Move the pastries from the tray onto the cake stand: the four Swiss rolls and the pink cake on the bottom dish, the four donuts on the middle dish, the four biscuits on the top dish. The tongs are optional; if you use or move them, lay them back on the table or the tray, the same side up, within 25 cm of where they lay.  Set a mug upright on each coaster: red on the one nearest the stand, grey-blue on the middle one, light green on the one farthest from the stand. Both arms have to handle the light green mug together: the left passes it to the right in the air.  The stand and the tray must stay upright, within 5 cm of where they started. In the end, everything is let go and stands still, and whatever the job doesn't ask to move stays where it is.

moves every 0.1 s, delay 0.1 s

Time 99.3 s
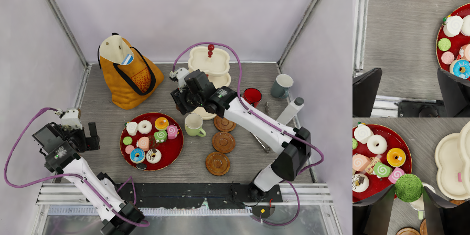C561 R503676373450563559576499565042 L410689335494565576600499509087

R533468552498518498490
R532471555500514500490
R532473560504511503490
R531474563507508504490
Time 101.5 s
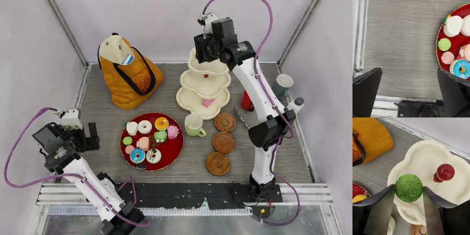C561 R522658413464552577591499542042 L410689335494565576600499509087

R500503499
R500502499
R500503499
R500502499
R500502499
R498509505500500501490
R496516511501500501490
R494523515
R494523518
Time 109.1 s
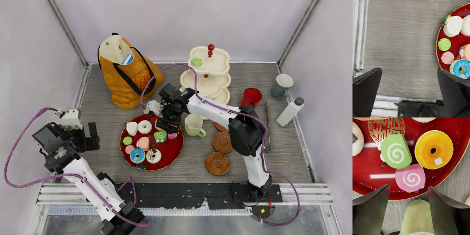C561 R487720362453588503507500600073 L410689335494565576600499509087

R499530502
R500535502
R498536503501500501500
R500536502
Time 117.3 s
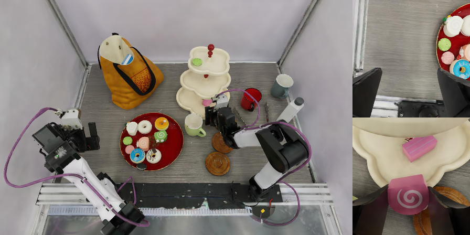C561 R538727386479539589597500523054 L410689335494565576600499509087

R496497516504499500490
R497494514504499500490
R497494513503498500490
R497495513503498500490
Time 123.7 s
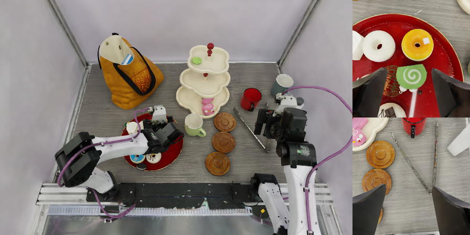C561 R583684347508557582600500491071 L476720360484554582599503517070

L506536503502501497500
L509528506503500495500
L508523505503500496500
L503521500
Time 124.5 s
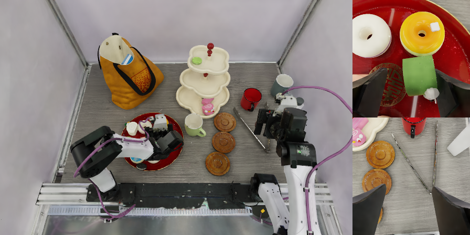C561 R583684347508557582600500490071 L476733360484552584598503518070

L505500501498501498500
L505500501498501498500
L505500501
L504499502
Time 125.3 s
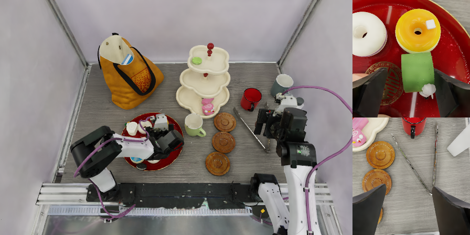C561 R583684347508557582600500490071 L477733360486554583599501516070

hold
hold
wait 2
L499499500501500500466
L499499500501500500466
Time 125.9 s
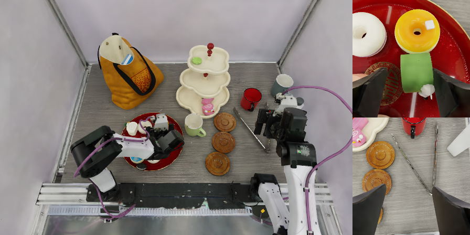C561 R583684347508557582600500490071 L477733360486554583599501516062

L499499500501500500475
hold
hold
hold
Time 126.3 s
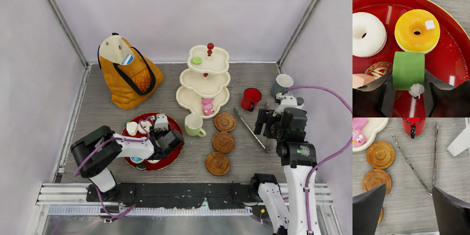C561 R583684347508557582600500490071 L477733360486554583599502516036

L497489499500500501500
L495478498499500502500
L491464495497500504500
L489450494496500506500
L502443507501506504500
L512444518505512503500
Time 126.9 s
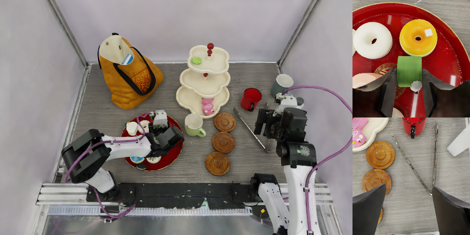C561 R583684347508557582600500490071 L478720360486554583599502515036

L522453531511518502500
L531457542516523498500
L534463544518523495500
L532469542518523494500
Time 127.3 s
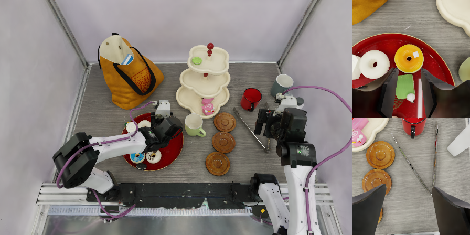C561 R583684347508557582600500490071 L483709370499544590600503500036

L528480537517522495500
L527487535517522496500
L526493535517523496500
L527492534518524495500
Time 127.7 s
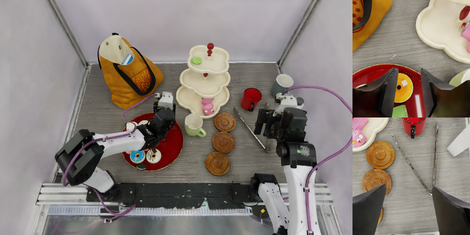C561 R583684347508557582600500490071 L487707380515533593599502483036

L530488536520525494500
L534486537522526493500
L540484539524529491500
L545481541526532489500
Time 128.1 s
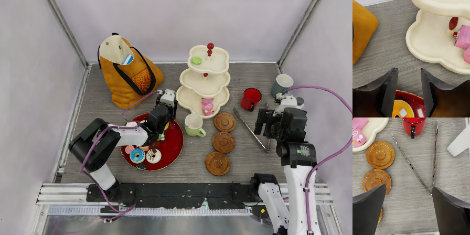C561 R583684347508557582600500490071 L492712391532521592594503466036

L542482541522529488500
L538482539519525487500
L524490531512515491500
L512500525505507495500
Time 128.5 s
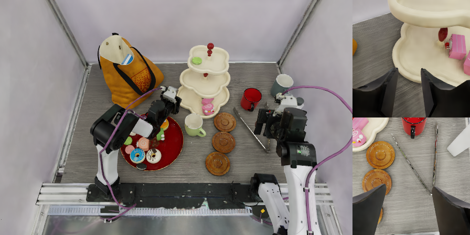C561 R583684347508557582600500490071 L499716404550509586586501450036

L506499515503503497500
L505493509503503497500
L506491504503503497500
L506490503503503497500
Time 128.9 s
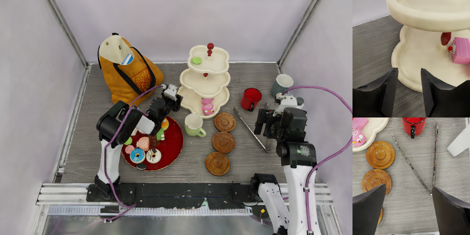C561 R583684347508557582600500490071 L500719407550509586586501449036

L506490503503503497500
L506490503503503497500
L505491503503503497500
L503493502502502497500
L501496501
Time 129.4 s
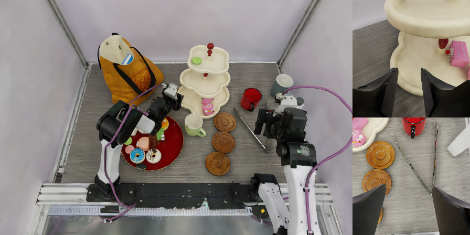C561 R583684347508557582600500490071 L501717407552506585585500448036

L501498500
hold
hold
hold
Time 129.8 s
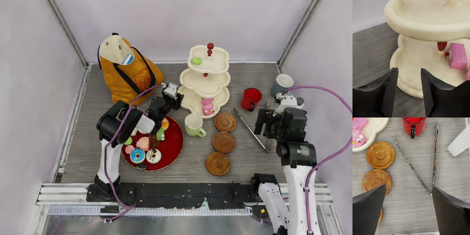C561 R583684347508557582600500490071 L501716407553505585585500447036

hold
L494498492498496501521
L488496484495491503521
L473496467489482506516
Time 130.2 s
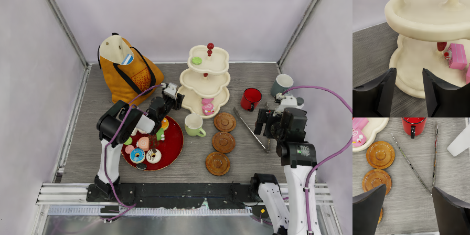C561 R583684347508557582600500490071 L500717407552506585586499448056

L459493451484473509500
L454488443483469510500
L451490443482468511500
L450501446481469512500
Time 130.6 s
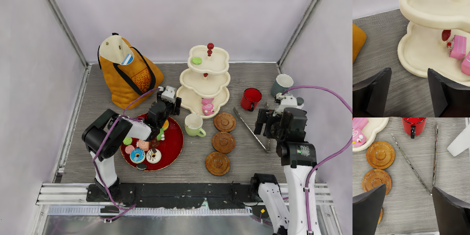C561 R583684347508557582600500490071 L493708394533517593594498467057

L449512446480471513500
L452516446481473512500
L455515446483475511500
L457514448486476510500
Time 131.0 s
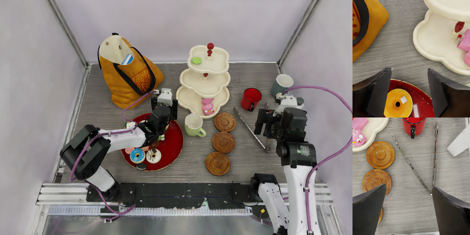C561 R583684347508557582600500490071 L486705381512531594599499488057

L458512450487477509500
L457514451489476507500
L456515452489475506500
L472516464494480499500
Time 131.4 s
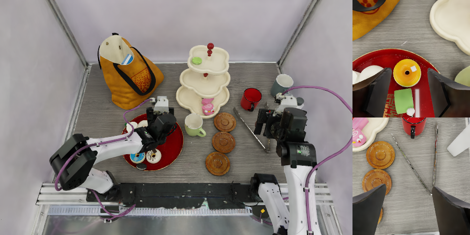C561 R583684347508557582600500490071 L479709368495542591600500505057

L489516476499486494500
L494517486501494498500
L494522490500499505500
L488521492499500510500
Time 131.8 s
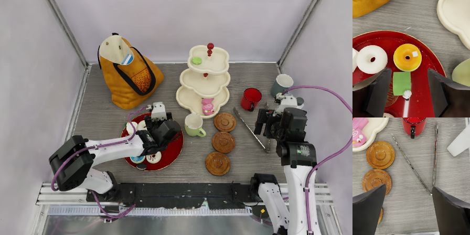C561 R583684347508557582600500490071 L480712364492545589599492512057

L488516493499500510500
L488508494500500508500
L488506493500500508500
L487507493500500509500
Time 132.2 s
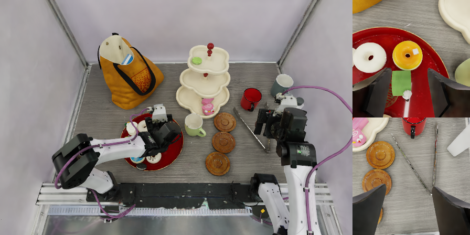C561 R583684347508557582600500490071 L480714364492545589599493512057

L487507492499500509500
L488506494500500509500
L491502496500499506500
L492500498500499505500
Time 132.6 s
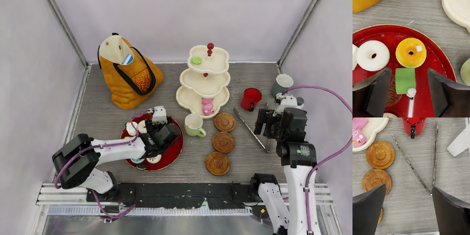C561 R583684347508557582600500490071 L478716363490545589599499512057

L495499499
L497499499
hold
hold
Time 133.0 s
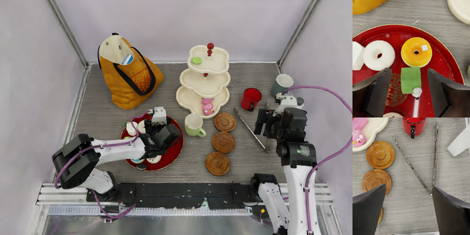C561 R583684347508557582600500490071 L476717362488545589599502512057

L501498500
L502498500
L502498501
L502498501
L502499501
L502498501
L502499501
L502499501
L503510500501500497500
L504521499502500497500
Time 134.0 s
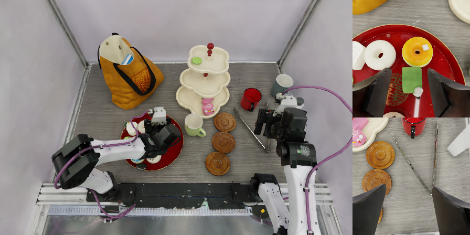C561 R583684347508557582600500490071 L476716362488545589599502512057

L504533499502500497500
L504543500
L502541501
L502534501501499498500
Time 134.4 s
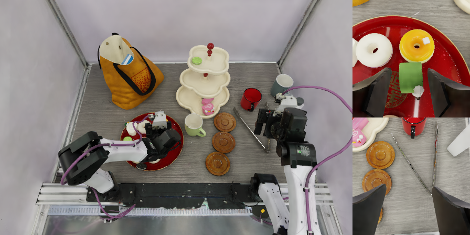C561 R583684347508557582600500490071 L476727361489545589599503511057

L502520502502499497500
L502511502502499497500
L501506501
L499506500
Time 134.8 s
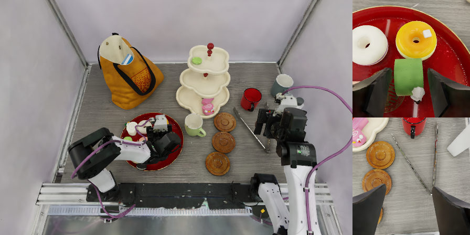C561 R583684347508557582600500490071 L477730362490544589599500511057

L498507499
L497508499
L497508499
L497506499
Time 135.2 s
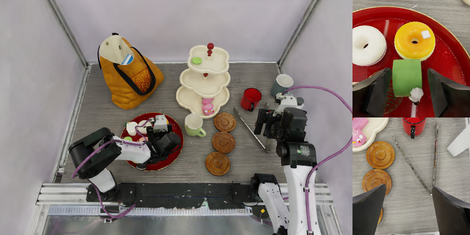C561 R583684347508557582600500490071 L477731362490544589599500512057

L498502499
L500499500
hold
hold
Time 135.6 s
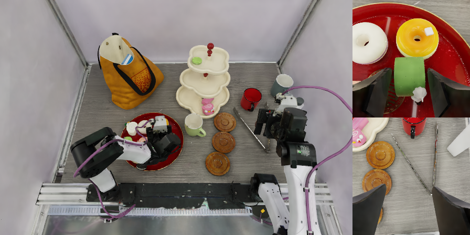C561 R583684347508557582600500490071 L477732362489544589599500512057

L501499500500500500460
L501499500499500500460
L501499500499500500468
L501499500499500500483
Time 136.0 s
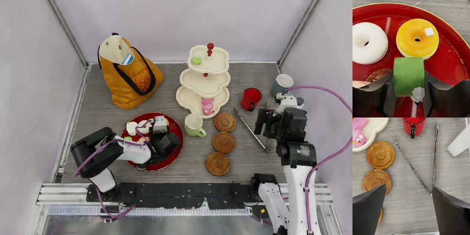C561 R583684347508557582600500490071 L477732361489544589599500513032

L501498500499500500484
L501498501500500500484
L500490500499500501490
L499482499499500502490
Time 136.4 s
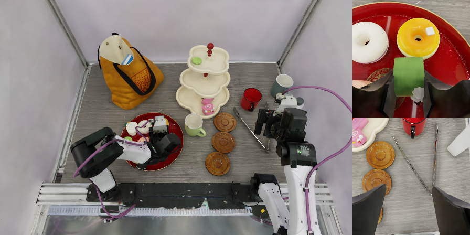C561 R583684347508557582600500490071 L476732361488544589599501513032

L496472498498500503490
L494465497498500503490
L496458500498503504490
L498456502498507505490
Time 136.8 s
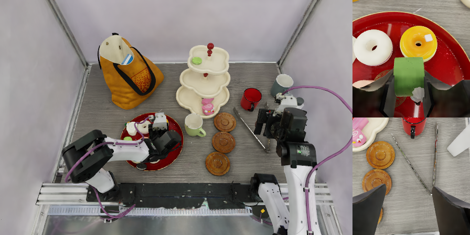C561 R583684347508557582600500490071 L476723361488545589599502513032

L514451518505518503490
L530448532511528500490
L534457541514533498490
L536464544516534497490
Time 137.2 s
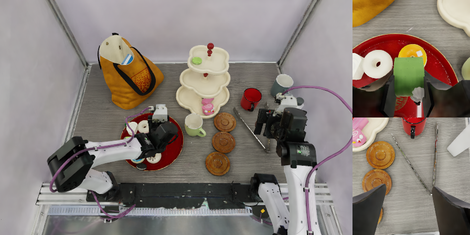C561 R583684347508557582600500490071 L480710367501540592600502498032

L537472542518537496490
L538478540519539496490
L538488540518540497490
L537491538518539496490
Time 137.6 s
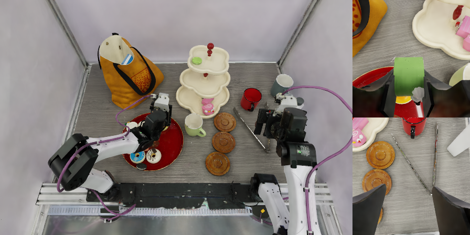C561 R583684347508557582600500490071 L486706380527529592596500471032

L536493536517539495490
L536492535517539494490
L536488536517539493490
L536483537518539491490
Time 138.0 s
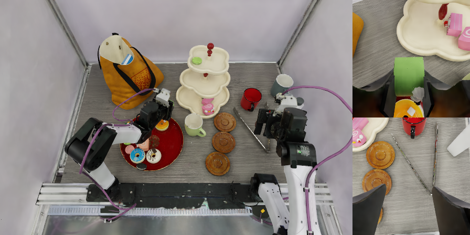C561 R583684347508557582600500490071 L491714392551526582585499447032

L535484534517541490490
L534488530515542490490
L528492527512538490490
L523495524510533491490
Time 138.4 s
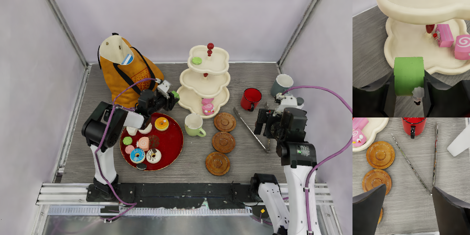C561 R583684347508557582600500490071 L497717405575516564566495425032

L512495524509521494490
L503495526508510496490
L499492517508505497490
L499491509507504498490
